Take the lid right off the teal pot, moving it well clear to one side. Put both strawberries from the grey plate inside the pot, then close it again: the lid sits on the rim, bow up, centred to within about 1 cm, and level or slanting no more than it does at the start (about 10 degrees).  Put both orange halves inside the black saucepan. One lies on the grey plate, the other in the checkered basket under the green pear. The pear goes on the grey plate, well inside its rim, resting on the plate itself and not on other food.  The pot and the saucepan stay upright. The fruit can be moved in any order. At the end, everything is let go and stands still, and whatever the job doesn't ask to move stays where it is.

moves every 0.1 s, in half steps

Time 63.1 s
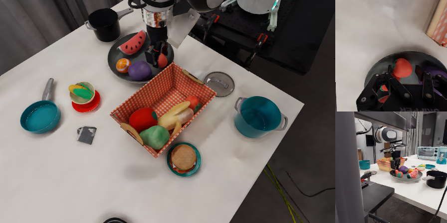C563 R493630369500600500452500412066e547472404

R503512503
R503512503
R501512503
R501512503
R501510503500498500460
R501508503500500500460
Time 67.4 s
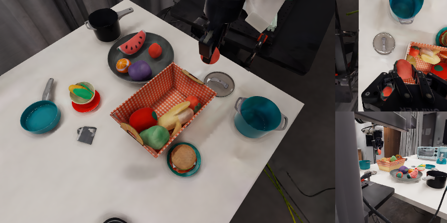C563 R530593339501600498446498416039e578455419

R566510441506512502490
R565520439506512502490
R564528436506512502490
R564534434506510502490
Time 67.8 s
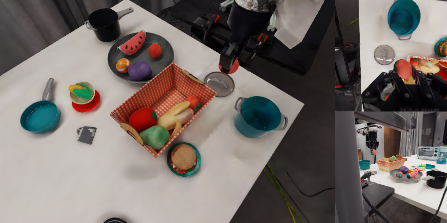C563 R541595331501600498442499418039e579456416

R563538432505510504490
R562540427503510503490
R562540427503512503490
R563542425503512503490
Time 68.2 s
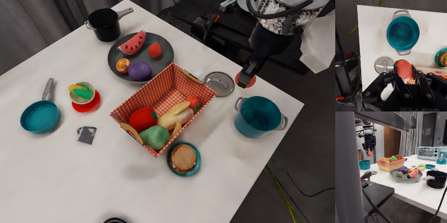C563 R552599323501600499440500420039e578458409

R561544425503512503490
R541536442501510504490
R536546444501508504490
R536554446501508504490
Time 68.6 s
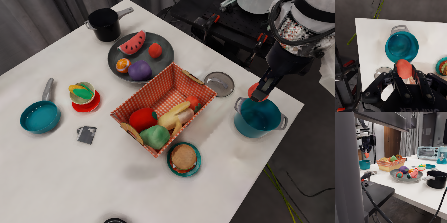C563 R561603316501600499438500422039e577461402

R529570454501508503490
R523586461501506503490
R506592475503506503490
R495588484503504505490
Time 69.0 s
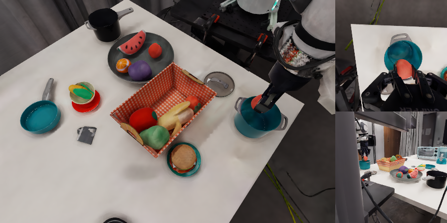C563 R565613313502600500437501423039e576465394

R487576488503504505490
R485562487501504504490
R487550488501504504490
R489540488501504504490
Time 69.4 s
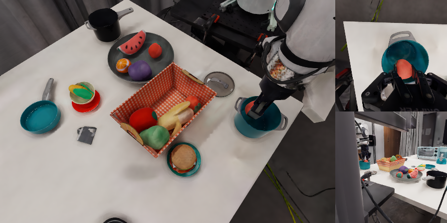C563 R564621313502600500436501423039e573470389

R489536488500504506490
R491532489500504506490
R494526494500502506490
R494520498
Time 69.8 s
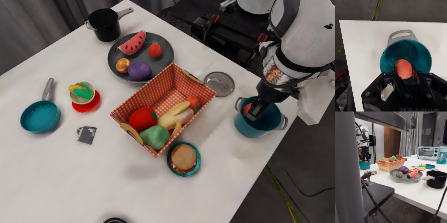C563 R564624313502600500436501423039e573471387

R496514501
R496510505
R496510505
R496510505
R497508503501504504490
R495508503501504504490
R495508503501504504515
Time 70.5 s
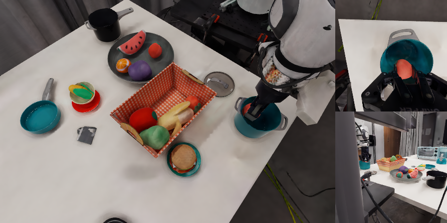C563 R563625313501600500436501423039e573471386

R497508503501502504515
R499506502501502503515
R500504500499502502509
hold
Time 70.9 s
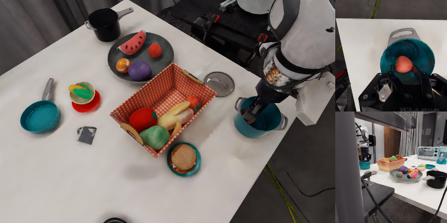C563 R563626313500600500435500424054e573472386

hold
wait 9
R505478504
R509458505
R512428510
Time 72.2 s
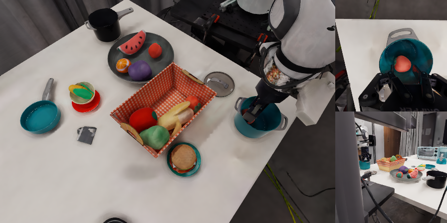C563 R563625313499600499435499424054e574471387

R517404518
R509390526503502499517
R497386530503504497517
R474404542503510497515
